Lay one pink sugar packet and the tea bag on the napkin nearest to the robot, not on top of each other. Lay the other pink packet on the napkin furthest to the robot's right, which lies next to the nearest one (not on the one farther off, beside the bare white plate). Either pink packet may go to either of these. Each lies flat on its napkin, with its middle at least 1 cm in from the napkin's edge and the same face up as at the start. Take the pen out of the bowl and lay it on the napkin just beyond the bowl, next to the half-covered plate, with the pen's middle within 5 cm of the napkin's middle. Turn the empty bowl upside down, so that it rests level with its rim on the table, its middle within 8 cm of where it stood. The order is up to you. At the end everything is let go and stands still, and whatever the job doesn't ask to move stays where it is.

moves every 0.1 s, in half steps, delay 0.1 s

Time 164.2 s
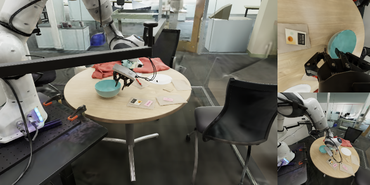C529 R466641519464593510411463525042e429495457

R489544510
R490540508
R492532509
R495528509
R495524509
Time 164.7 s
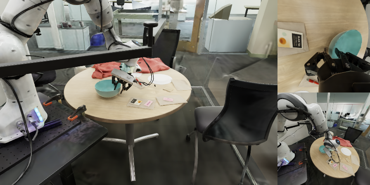C529 R464648520464593510411463526042e431498460

R495524509
R494526510
R494526510
R497520510
R499514509
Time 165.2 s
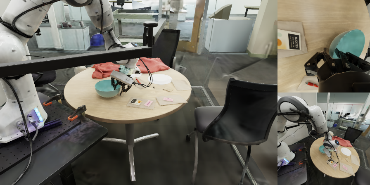C529 R463651520464593510411463526042e432500461

R502510508502500501460
R502510508502500501460
R502510508502500501460
R502508508502500501470
R502508508502500501480
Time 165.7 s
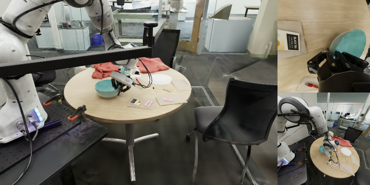C529 R462652520464593510411463525015e432500461

R502506508502500501490
R503506507500500500492
R504506505500502500492
R502506504499502502492
R503506502
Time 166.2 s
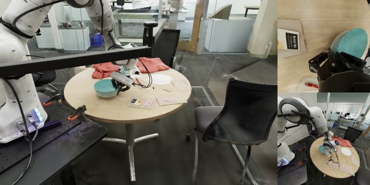C529 R462652521464593510411463525008e432501461

R502506501
R500506500
R501506498
R501504498
R501504498
R501504498
R499504497
R499504497
R499504497
R505486496497502493492
R510468495495502485492
R517446491491502472492
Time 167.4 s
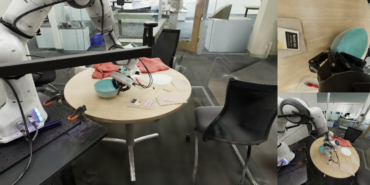C529 R463652522464593510411463525008e431501462

R522424487487500460492
R518408478482498449492
R513398471479500445492
R505398468478500443492
R502400466481502442492
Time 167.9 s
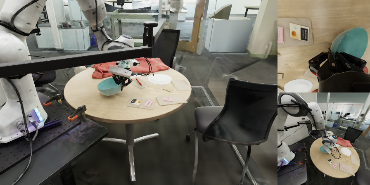C529 R470645523489599504404488527008e422494466

R499406467483502443492
R496412467485502444492
R494416471486502445492
R489418475488504446492
R487422478490504447492
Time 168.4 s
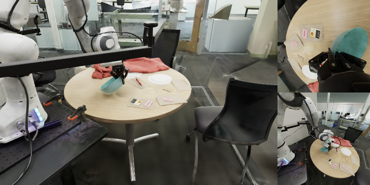C529 R474632521530595490408531524008e399487473

R484428481490504447492
R484436484490504447492
R487446483490504447492
R490454482486504445492
R495456481486504442492
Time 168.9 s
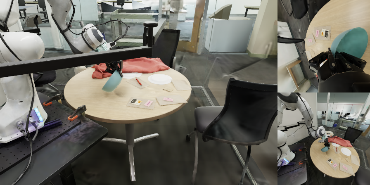C529 R471622521556581484422559521008e377487478

R495456481484504441492
R498456480485504440492
R497456482485504440492
R499454483484504437492
R498454487484502437492
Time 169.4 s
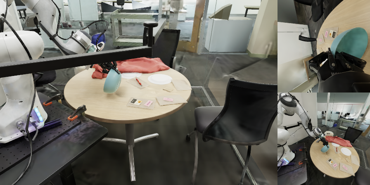C529 R468617521579556477445583514008e352499484

R500452493485502435492
R495458497485500435492
R492468498487500436492
R487478499487502436492
R485484498487502436492
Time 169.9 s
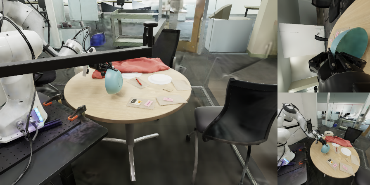C529 R465612521594522474478598504008e334518486

R484492500487502436492
R483498501489502440492
R487494502493502454492
R492492502495502462492
R492488502496502467492
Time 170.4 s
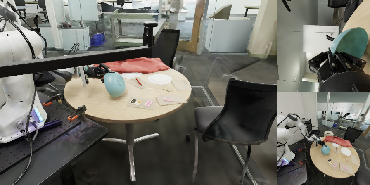C529 R461615522596488474510599494008e327540488

R489490498499504471492
R490488497501504479492
R494492494504504486492
R498496492507504492492e518488513
R497502489508504495492e522478518
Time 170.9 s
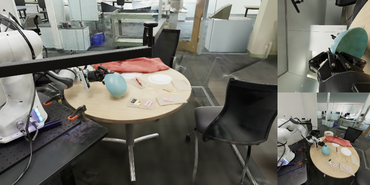C529 R460616523594475476524597490008e326551487

R499502490507504500492
R501500491506504501492
R502500492505504503492
R502500492505504503492
R502500492505504503492
